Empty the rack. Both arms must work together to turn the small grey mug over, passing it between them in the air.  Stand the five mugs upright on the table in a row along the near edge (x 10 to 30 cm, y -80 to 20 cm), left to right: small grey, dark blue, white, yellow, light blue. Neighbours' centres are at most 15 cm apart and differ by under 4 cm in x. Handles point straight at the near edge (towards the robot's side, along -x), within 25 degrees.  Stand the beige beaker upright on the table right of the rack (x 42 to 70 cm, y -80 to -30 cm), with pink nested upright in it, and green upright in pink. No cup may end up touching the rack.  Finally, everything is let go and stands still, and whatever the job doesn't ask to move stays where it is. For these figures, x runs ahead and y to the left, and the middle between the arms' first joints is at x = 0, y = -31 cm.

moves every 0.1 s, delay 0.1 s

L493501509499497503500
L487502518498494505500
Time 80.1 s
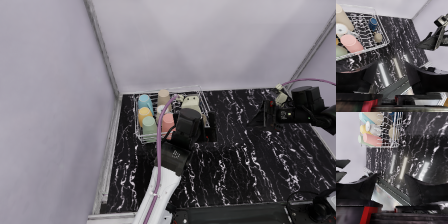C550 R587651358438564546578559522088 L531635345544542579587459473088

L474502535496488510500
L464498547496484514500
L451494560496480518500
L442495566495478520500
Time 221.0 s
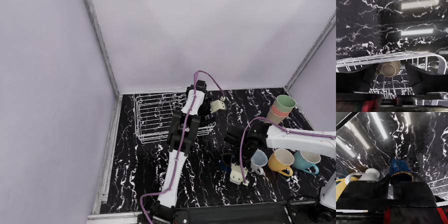C550 R574695334489598484407496538010 L548696399552585508501508400088

R507507495499499497491 L500492502504500500500
R507506496 L500492501503500500500
R505504498 L500491501503499500500
R504503498 L500487503504499500500
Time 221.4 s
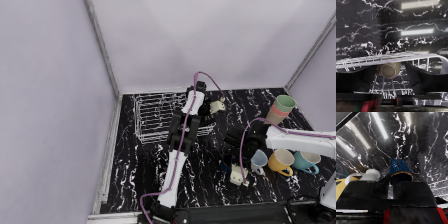C550 R575696334490598483407497537010 L548697399552585508501508400088

R504503498 L500488503504499500500
R504503498 L500493502
R504503498
R504503498 L498506499
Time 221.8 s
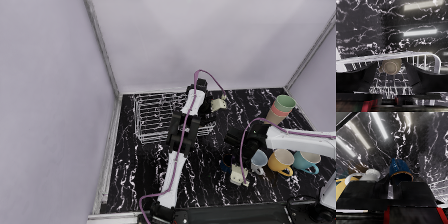C550 R575696334490598484407497537010 L548692400553584512501514401088

R504503498 L498508498
R504503498 L498506498
R504503498 L499505499
R504503498 L500504499
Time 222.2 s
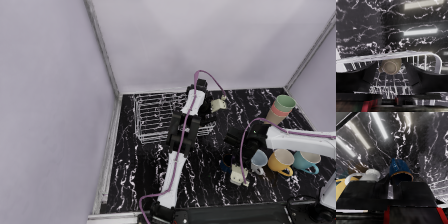C550 R575696334490598484407497537010 L548693399552585512501513401088

R504503498 L500504500
R504503498 L500504500
R504503498 L500503500
R504503498 L500503500
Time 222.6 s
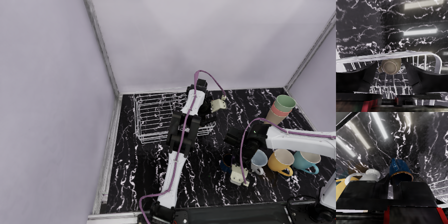C550 R575696334490598484407497537010 L548693399552585512502513401088

R504503498 L500503500
R504503498 L500503500
R504503498 L500503500
R504503498 L500503500
R504503498500500498537 L500503500499500500460
R504503498500500499537 L500503500499500500460
R503503498499500499533 L500503500499500500460
R499498500 L500503500499501500460
